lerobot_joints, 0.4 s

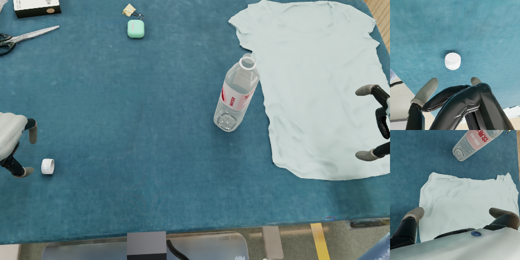R joints 4 -65 0 -96 -87 90 -10, 309 -394 183, 44 38 -81, 89 -3 46, 100, tips -5 72 141, -10 161 142, -27 84 109, -35 82 78, -49 87 64. L joints -25 -81 -6 -119 50 74 57, 316 221 76, 7 -57 -82, 100 -1 9, 49, tips 25 84 126, 45 126 144, 49 71 97, 49 79 70, 61 81 55. Camera -3 2 722, 49 -13 -86, -8 -99 11
{"right_j1.pos": 4.4, "right_j2.pos": -65.5, "right_j3.pos": -0.4, "right_j4.pos": -96.2, "right_j5.pos": -87.0, "right_j6.pos": 89.6, "right_j7.pos": -9.5, "right_grip.pos": 100, "right_thumb_x.pos": -5.5, "right_thumb_y.pos": 71.6, "right_thumb_z.pos": 140.8, "right_index_x.pos": -10.1, "right_index_y.pos": 160.5, "right_index_z.pos": 142.0, "right_middle_x.pos": -27.2, "right_middle_y.pos": 84.0, "right_middle_z.pos": 108.6, "right_ring_x.pos": -35.4, "right_ring_y.pos": 82.5, "right_ring_z.pos": 77.9, "right_little_x.pos": -49.5, "right_little_y.pos": 86.5, "right_little_z.pos": 64.0, "left_j1.pos": -24.9, "left_j2.pos": -81.1, "left_j3.pos": -5.5, "left_j4.pos": -119.5, "left_j5.pos": 49.6, "left_j6.pos": 73.7, "left_j7.pos": 57.0, "left_grip.pos": 50, "left_thumb_x.pos": 25.1, "left_thumb_y.pos": 83.8, "left_thumb_z.pos": 126.4, "left_index_x.pos": 44.6, "left_index_y.pos": 126.3, "left_index_z.pos": 143.9, "left_middle_x.pos": 48.8, "left_middle_y.pos": 70.7, "left_middle_z.pos": 97.5, "left_ring_x.pos": 49.4, "left_ring_y.pos": 79.3, "left_ring_z.pos": 70.1, "left_little_x.pos": 60.5, "left_little_y.pos": 81.5, "left_little_z.pos": 54.8}

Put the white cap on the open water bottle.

{"right_j1.pos": 4.4, "right_j2.pos": -65.5, "right_j3.pos": -0.4, "right_j4.pos": -96.2, "right_j5.pos": -87.0, "right_j6.pos": 89.6, "right_j7.pos": -9.5, "right_grip.pos": 100, "right_thumb_x.pos": -5.5, "right_thumb_y.pos": 71.6, "right_thumb_z.pos": 140.8, "right_index_x.pos": -10.1, "right_index_y.pos": 160.5, "right_index_z.pos": 142.0, "right_middle_x.pos": -27.2, "right_middle_y.pos": 84.0, "right_middle_z.pos": 108.6, "right_ring_x.pos": -35.4, "right_ring_y.pos": 82.5, "right_ring_z.pos": 77.9, "right_little_x.pos": -49.5, "right_little_y.pos": 86.5, "right_little_z.pos": 64.0, "left_j1.pos": -28.3, "left_j2.pos": -81.6, "left_j3.pos": -6.8, "left_j4.pos": -119.4, "left_j5.pos": 43.1, "left_j6.pos": 72.4, "left_j7.pos": 59.5, "left_grip.pos": 47, "left_thumb_x.pos": 25.1, "left_thumb_y.pos": 83.7, "left_thumb_z.pos": 126.5, "left_index_x.pos": 44.6, "left_index_y.pos": 126.4, "left_index_z.pos": 143.9, "left_middle_x.pos": 48.8, "left_middle_y.pos": 70.7, "left_middle_z.pos": 97.5, "left_ring_x.pos": 49.4, "left_ring_y.pos": 79.3, "left_ring_z.pos": 70.1, "left_little_x.pos": 60.5, "left_little_y.pos": 81.5, "left_little_z.pos": 54.8}
